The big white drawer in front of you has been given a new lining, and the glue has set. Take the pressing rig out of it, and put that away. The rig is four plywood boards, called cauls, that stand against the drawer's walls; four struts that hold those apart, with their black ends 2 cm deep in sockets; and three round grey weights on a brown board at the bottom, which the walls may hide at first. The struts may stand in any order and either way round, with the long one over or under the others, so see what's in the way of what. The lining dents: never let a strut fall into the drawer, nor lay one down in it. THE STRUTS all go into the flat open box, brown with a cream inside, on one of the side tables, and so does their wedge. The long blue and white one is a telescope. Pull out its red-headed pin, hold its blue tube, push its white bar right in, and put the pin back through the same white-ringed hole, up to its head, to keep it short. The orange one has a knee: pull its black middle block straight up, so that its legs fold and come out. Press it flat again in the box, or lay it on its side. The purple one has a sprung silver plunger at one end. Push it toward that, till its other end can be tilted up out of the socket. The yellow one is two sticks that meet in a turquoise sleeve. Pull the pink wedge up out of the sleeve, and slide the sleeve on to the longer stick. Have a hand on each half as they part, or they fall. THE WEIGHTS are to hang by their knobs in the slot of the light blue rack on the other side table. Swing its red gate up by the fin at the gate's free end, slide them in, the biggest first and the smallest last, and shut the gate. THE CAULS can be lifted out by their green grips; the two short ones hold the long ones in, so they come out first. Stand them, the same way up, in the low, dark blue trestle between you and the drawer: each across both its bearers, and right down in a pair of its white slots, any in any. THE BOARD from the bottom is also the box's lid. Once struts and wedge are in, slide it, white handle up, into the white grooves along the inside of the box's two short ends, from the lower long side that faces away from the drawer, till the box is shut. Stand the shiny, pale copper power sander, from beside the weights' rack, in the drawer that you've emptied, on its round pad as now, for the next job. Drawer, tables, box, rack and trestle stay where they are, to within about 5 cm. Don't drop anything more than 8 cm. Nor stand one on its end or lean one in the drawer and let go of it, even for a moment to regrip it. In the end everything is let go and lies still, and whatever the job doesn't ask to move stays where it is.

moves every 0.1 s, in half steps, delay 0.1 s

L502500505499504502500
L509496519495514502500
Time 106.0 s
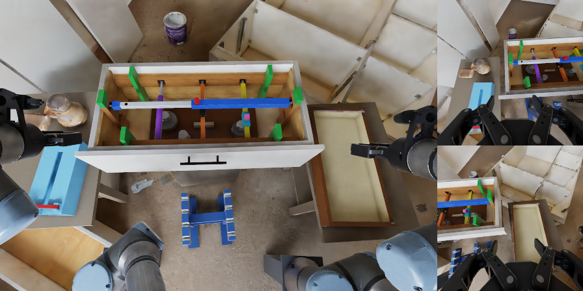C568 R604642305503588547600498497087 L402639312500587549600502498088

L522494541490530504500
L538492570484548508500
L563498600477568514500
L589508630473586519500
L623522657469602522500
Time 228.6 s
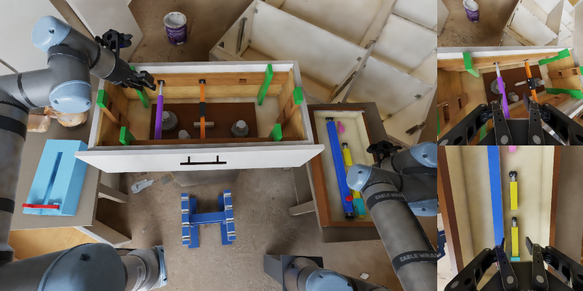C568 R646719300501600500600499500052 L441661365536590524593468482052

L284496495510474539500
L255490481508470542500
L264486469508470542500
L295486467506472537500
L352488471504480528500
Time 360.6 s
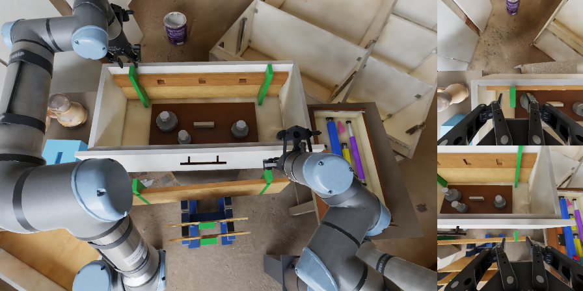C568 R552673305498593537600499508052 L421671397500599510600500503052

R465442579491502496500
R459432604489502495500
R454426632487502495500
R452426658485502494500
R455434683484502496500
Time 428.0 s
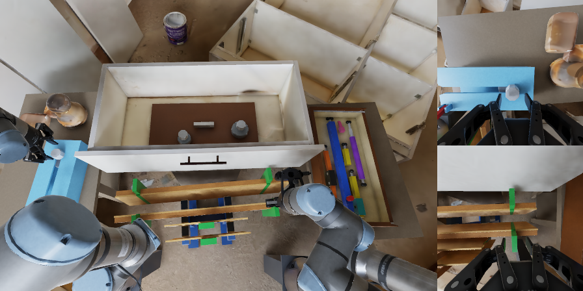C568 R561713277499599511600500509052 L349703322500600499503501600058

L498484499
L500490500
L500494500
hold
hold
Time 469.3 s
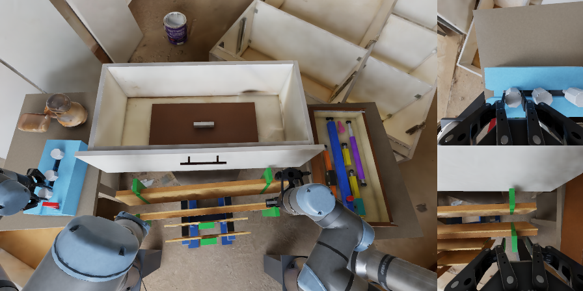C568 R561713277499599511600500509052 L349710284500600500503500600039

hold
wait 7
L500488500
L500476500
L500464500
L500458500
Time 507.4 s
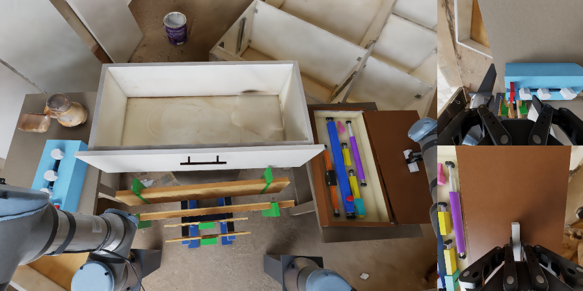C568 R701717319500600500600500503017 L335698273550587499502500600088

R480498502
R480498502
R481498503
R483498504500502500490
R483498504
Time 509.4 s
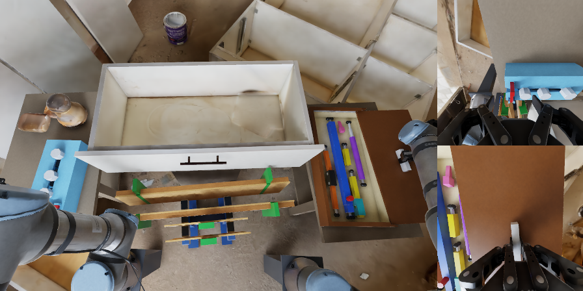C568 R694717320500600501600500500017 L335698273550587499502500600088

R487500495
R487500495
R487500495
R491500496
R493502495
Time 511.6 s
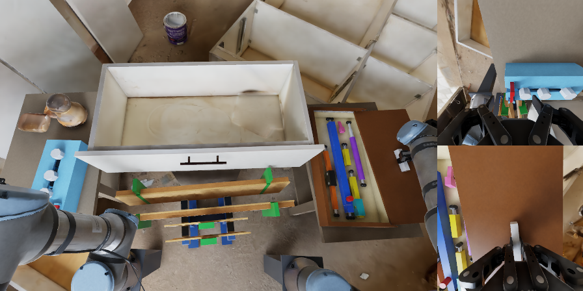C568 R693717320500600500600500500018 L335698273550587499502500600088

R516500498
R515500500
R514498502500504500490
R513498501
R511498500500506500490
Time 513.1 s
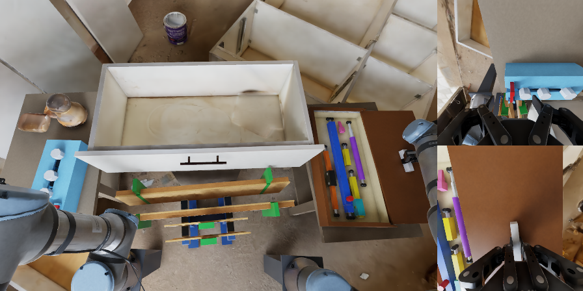C568 R697717319500600500600500494018 L335698273550587499502500600088

R507498503
R506498502
R504498502
hold
hold
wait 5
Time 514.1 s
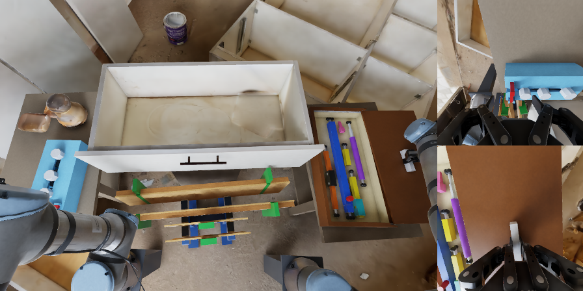C568 R698716319500600500600500492018 L335698273550587499502500600088

hold
R506498502
R514498504
R520496504
R524496504500498500490
R513498501
R500500500
R494502500
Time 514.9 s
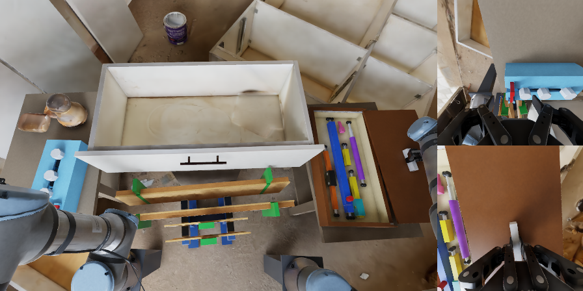C568 R701716320500600500600500493018 L335698273550587499502500600088

R486504498
R478504500
R478502500
R479500504
R480500507
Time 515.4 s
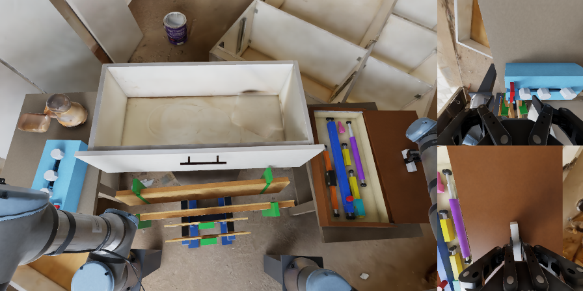C568 R700716319500600500600500493018 L335698273550587499502500600088

R480500507502502501490
R478500506
R481500505
R479500504502502501490
R480500502
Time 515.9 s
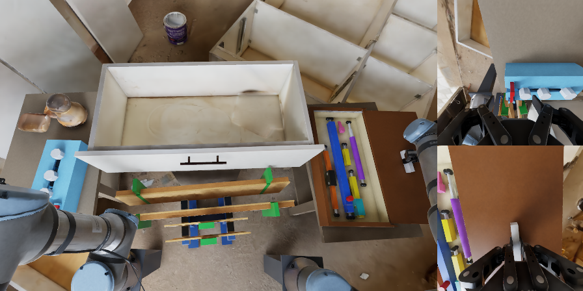C568 R698716319500600500600500491017 L335698273550587499502500600088

R481500503502502501490
R481500503
R481500503
R482500506
R482498506
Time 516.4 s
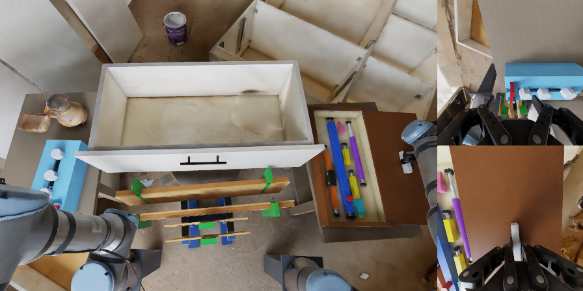C568 R696717318500600500599500490017 L335698273550587499502500600088

R482498506
R484498506
R485498505
R487498505
R485498505
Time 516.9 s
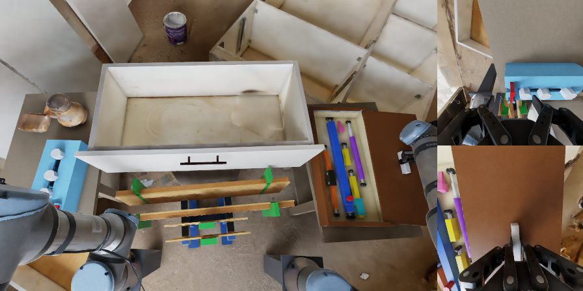C568 R695717318500600500599500490017 L335698273550587499502500600088

R484498506
R484498506
R484498506
R484500506
R487500505
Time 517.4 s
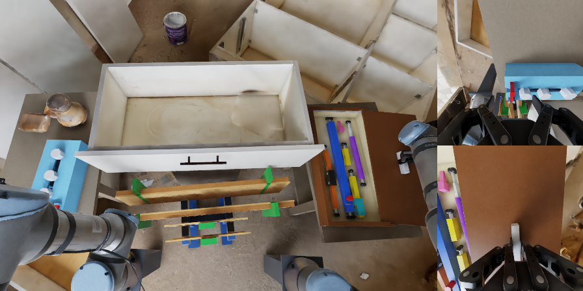C568 R693717318500600500599500490017 L335698273550587499502500600088

R489498506
R491498507
R493498506
R493498506
R493498506
R493498506
R493498506
R493498506
R493498506
R493498506
R493498506
R493498506
R493498506
R500498506
R506498507500496500490
R506498507
R510498506500494500490
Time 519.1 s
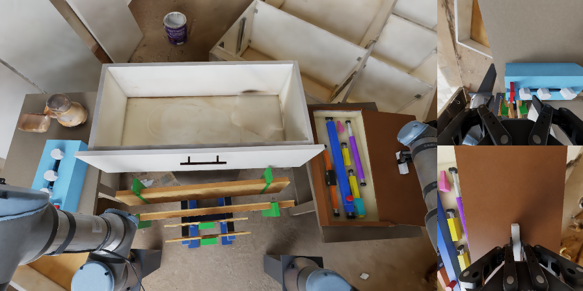C568 R693717318500600500599500490017 L335698273550587499502500600088

R512500507500494500490
R513500505500494500490
R513500505500494500490
R512500503500494500490
R512500503
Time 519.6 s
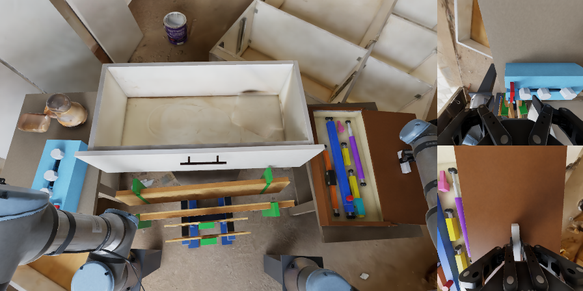C568 R695716319500600500600500492017 L335698273550587499502500600088

R511500500
R511500500500496500490
R511500500
R509502499499496502490
R509502499
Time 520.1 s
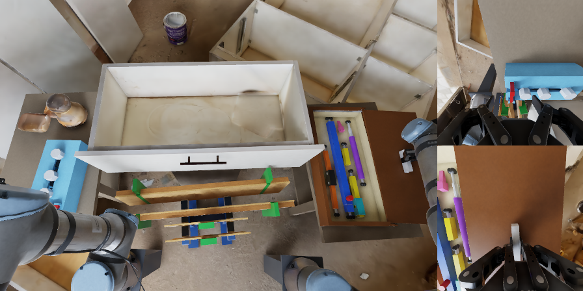C568 R697716320501600500600499494017 L335698273550587499502500600088

R507502499499496502490
R507502499
R507502499500496500490
R507502499
R507502499
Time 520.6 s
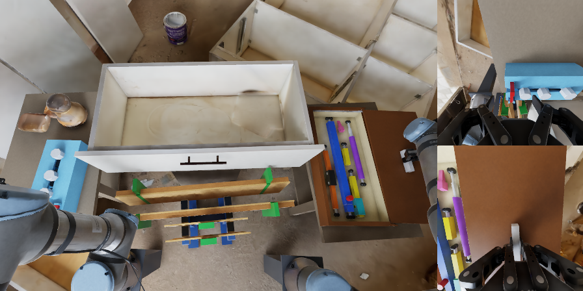C568 R698716320500600500600500496017 L335698273550587499502500600088

R507502499500496500490
R509500499
R509500499
R507500499
R505502498
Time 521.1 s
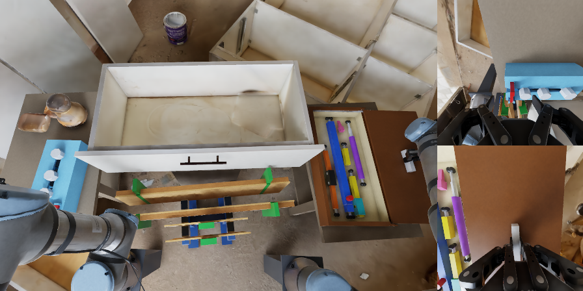C568 R699716320500600501600500497017 L335698273550587499502500600088

hold
hold
hold
hold
hold
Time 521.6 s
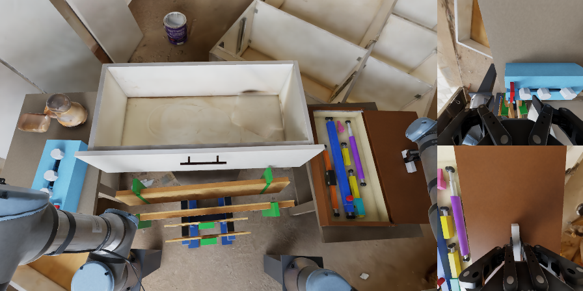C568 R700716320500600500600500498017 L335698273550587499502500600088

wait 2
R507496503500496500490
R517494505500494500490
R519494506500492500490
R508496506
R494498504
R490500502
R484500502
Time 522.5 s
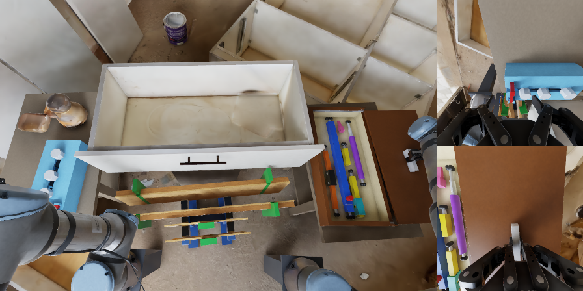C568 R701716320500600500600500501017 L335698273550587499502500600088

R480500502
R480498502
R481498503500502500490
R483498504
R483498504500504500490
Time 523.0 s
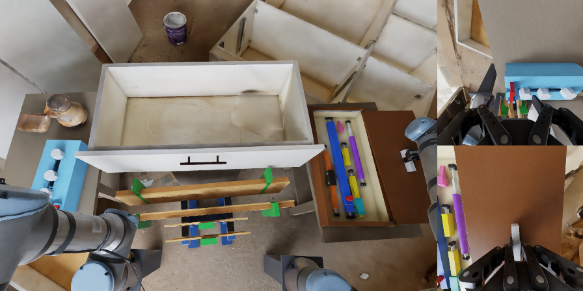C568 R699716321500600500600500501017 L335698273550587499502500600088

R484498502501506498490
R485498500
R486498498
R487498499
R488498497500504500490
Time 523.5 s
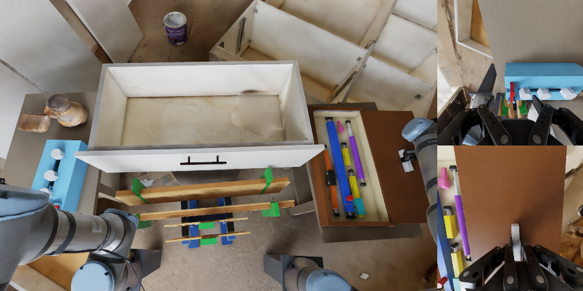C568 R697716321500600500600500499017 L335698273550587499502500600088

R487498499
R487498499
R487498499
R487498499
R489498500
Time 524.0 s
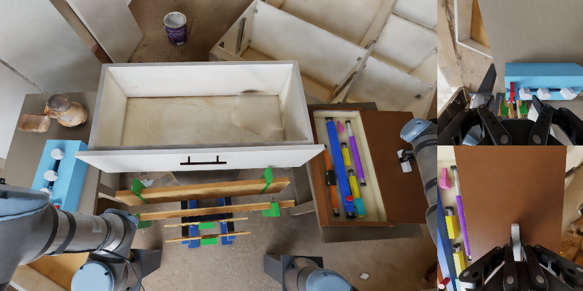C568 R695716320500600500600500498017 L335698273550587499502500600088

R489498500
R491498501
R491498501
R491498501
R490496502
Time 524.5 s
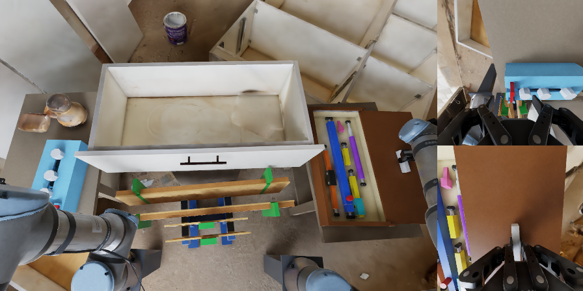C568 R694716320500600500600500497017 L335698273550587499502500600088

R490496502
R490496502
R490496502
R491498501
R493498501
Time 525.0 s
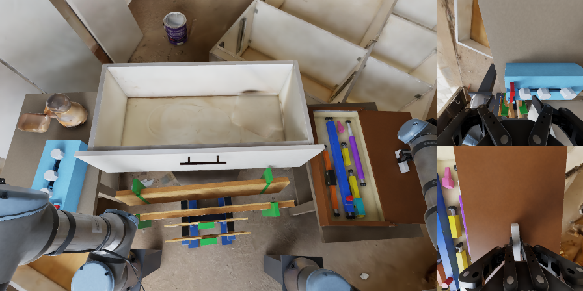C568 R693716320500600500600500497017 L335698273550587499502500600088

R495498502
R497498501
R497496501
hold
hold
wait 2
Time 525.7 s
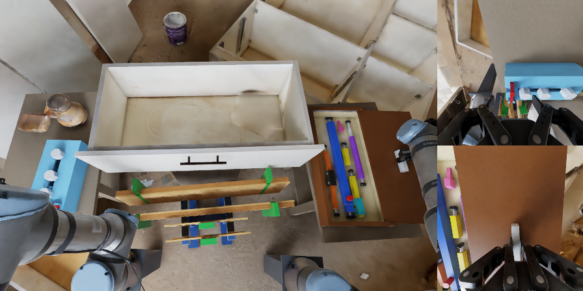C568 R692716320500600500600500497017 L335698273550587499502500600088

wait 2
R496502500
R488502502
R482502501
R478502500
R470500500
R463500500
R459500500
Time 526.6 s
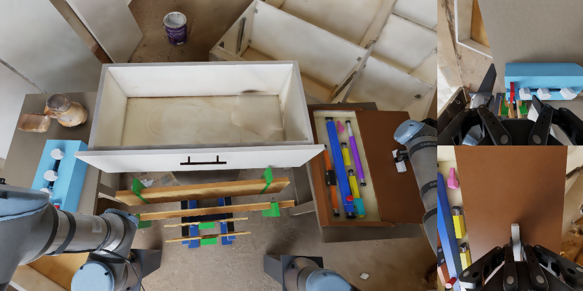C568 R689716320500600500600500497017 L335698273550587499502500600088

R457502499
R454502501
R454502501
R452502500
R452502500
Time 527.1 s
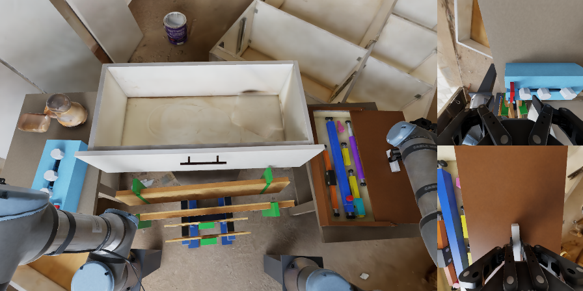C568 R683716320500600500600500497017 L335698273550587499502500600088

R452500500
R452500500500500500514
R452500500
R451502499
R452502500
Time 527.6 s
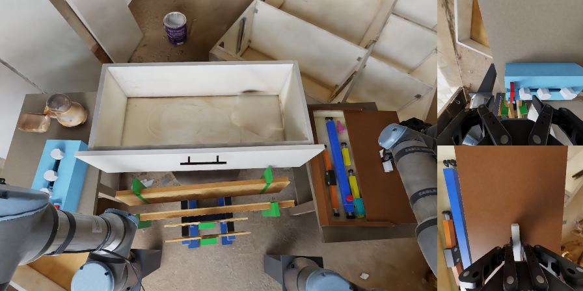C568 R676716320500600500600500498021 L335698273550587499502500600088

R451502497500500500496
R451504497500500500490
R451504499500500500490
R451504499500500500490
R451504499
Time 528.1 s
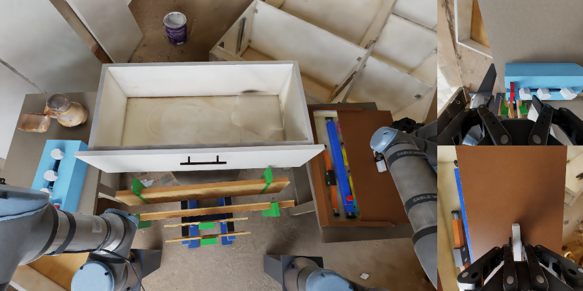C568 R669716321500600501600500497021 L335698273550587499502500600088

R451502499
R451502499
R451502497
R451502497
R451504497
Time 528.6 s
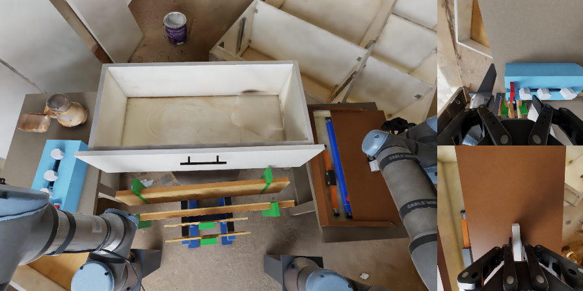C568 R661716321500600501600500497021 L335698273550587499502500600088

R451504499
R451504499
R451504499
R453504498
R455504499
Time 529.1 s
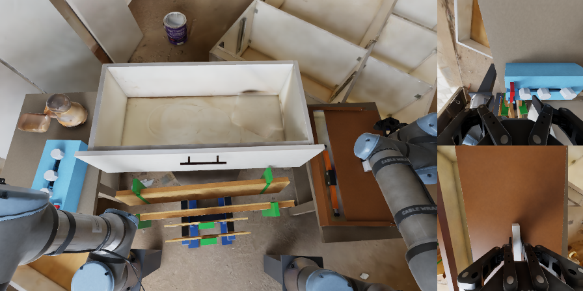C568 R654716321500600501600500497021 L335698273550587499502500600088

R460504498
R461502499
R470502499
R475502498
R477502499
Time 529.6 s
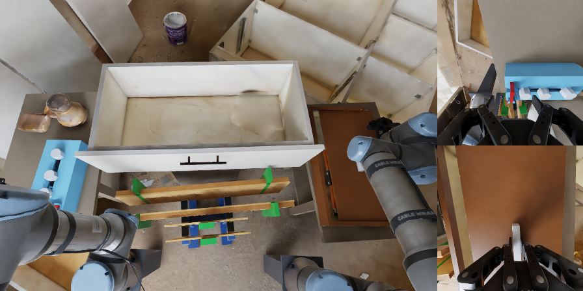C568 R648716321500600501600500497021 L335698273550587499502500600088

R477504497
R477504497
R479504498
R479504498
R481504499
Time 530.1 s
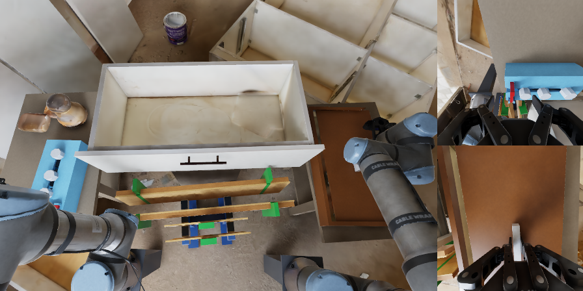C568 R645716321500600501600500497021 L335698273550587499502500600088

R483502499
R486502498
R486502498
R488504497
R490504498
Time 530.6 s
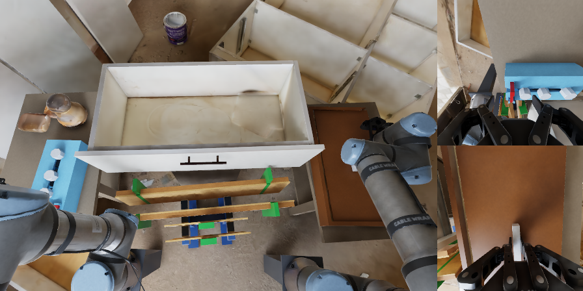C568 R643716321500600501600500497021 L335698273550587499502500600088

R490504498
R490504498
R490502498
R492502499
R492502499
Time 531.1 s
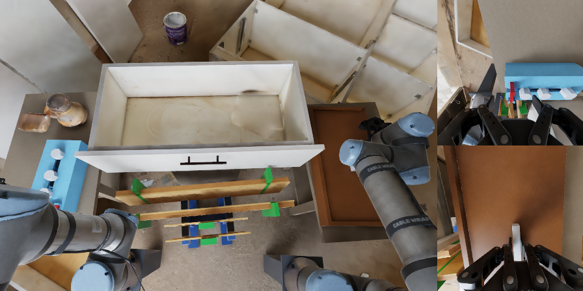C568 R641716321500600501600500497021 L335698273550587499502500600088

R492504499
R492504499
R492504499
R490504498
R492502499
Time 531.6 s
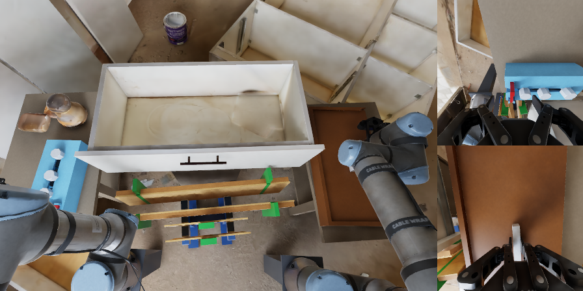C568 R640716321500600501600500497021 L335698273550587499502500600088

R492502499
R493502497
R493504497
R493504497
R493504497
R493504497
R493504497
R493504497
R493504497
R493504497
R493504497
R493504497
R493506497
R494506498497498501519
R494506498497498501519
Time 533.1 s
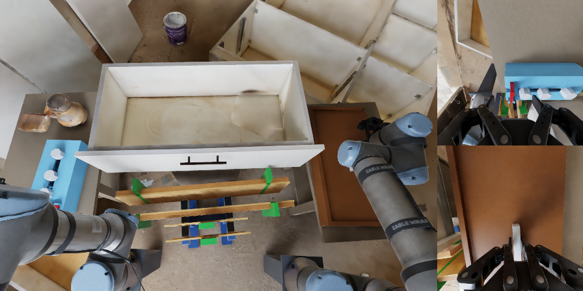C568 R640716321501600501600499497022 L335698273550587499502500600088

R493506497497498501519
R494504498497498503518
R499504497497500501505
R501504498
hold
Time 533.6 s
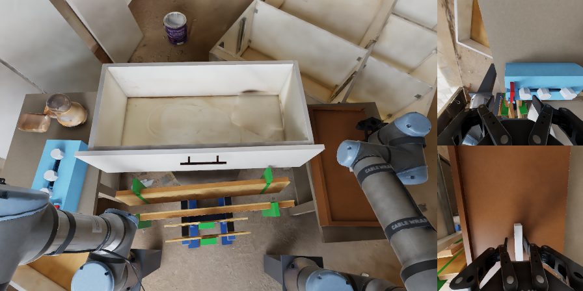C568 R639716320500600500600500498040 L335698273550587499502500600088

hold
hold
hold
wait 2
R500488500502500501540
R500476500502500501540
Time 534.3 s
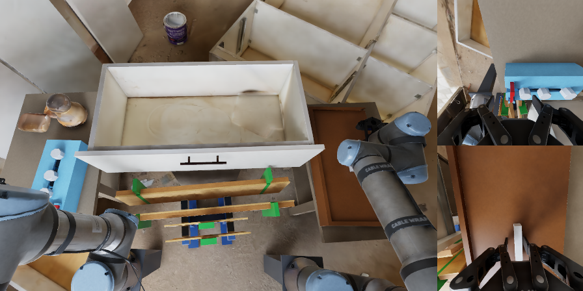C568 R639716320500600500600500498040 L335698273550587499502500600088

R499464502502500501540
R500454500500500500540
R498450499500500500533
R498448499500500500518
R498448499501500498507
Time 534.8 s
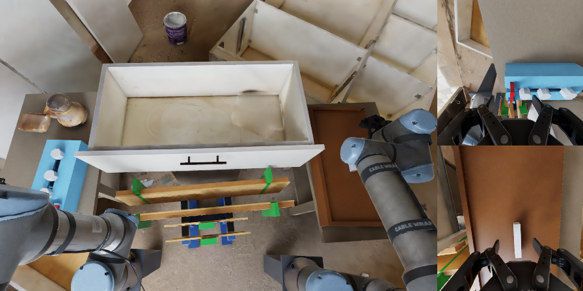C568 R639711320500600500600500498081 L335698273550587499502500600088

R500448500501500498507
R500448500
R499448502
R497460501
R497472501
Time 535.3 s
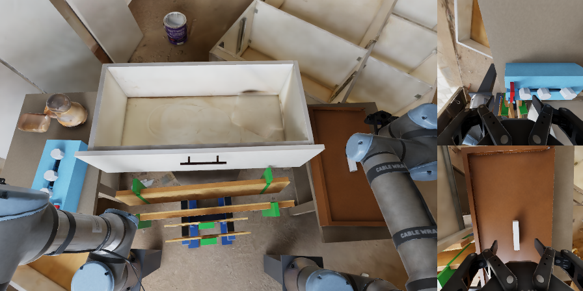C568 R639705320500600500600500497088 L335698273550587499502500600088

R497484501
R498492499
R498496499
hold
hold
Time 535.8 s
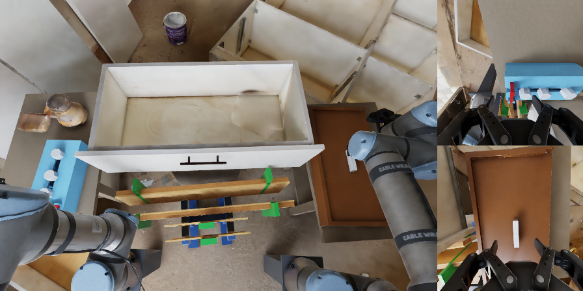C568 R639701320500600500600500497088 L335698273550587499502500600088

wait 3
L497500501
L496498505503504499500
L490498509504510500500
L484496517509518499500
L477494525514526502500
L470492535519534501500
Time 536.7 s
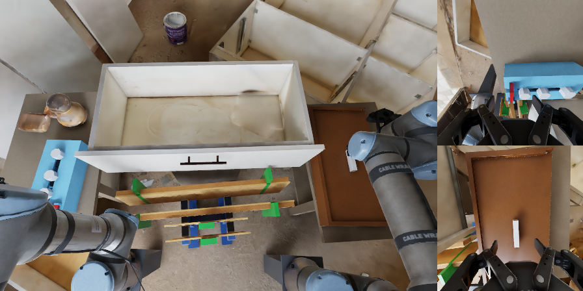C568 R639701320501600500600499498088 L334698274550587499506498600088

L465490544523542503500
L459488552527550503500
L453488561529556503500
L449486570533562503500
L446486577535568504500
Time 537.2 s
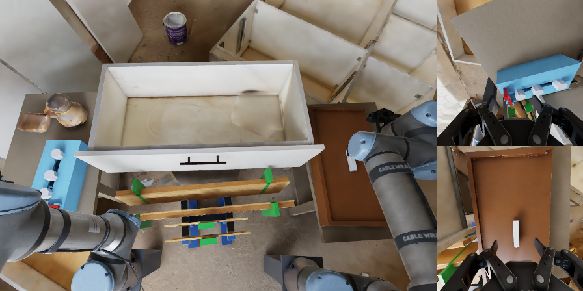C568 R639701320501600500600499498088 L329697280548588498528486595088

L445488586540574503500
L444488594542580504500
L445490601543584505500
L447490608544588503500
L448492615546592504500
